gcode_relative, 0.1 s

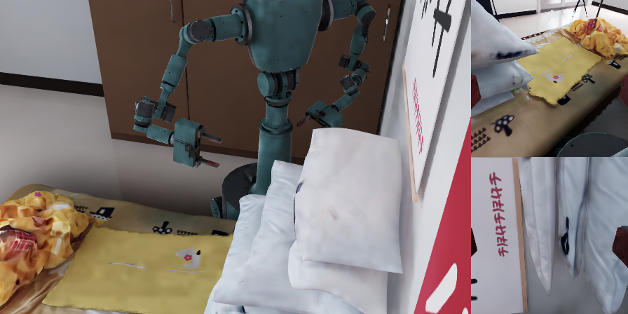R 558 -532 712, 75 65 -10, -5 -9 -99, 86. L 276 18 500, 13 -94 -32, -98 -17 8, 86. Base. Head 0 43. Camera 1785 -1068 1610, -74 36 -56, 44 90 0

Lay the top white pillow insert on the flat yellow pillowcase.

M100 (base) 3.4 0.1 0.6
